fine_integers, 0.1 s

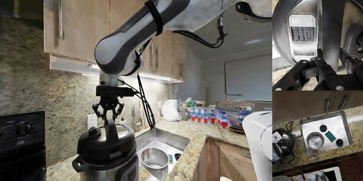R 487 116 297, 17 -7 -98, 35 94 -1, 30. Camera 117 321 436, 69 -73 1, -73 -69 -2
48699,11607,29674,5233,29173,-568,3043

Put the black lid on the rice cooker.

48767,11590,28295,5229,29015,-491,3
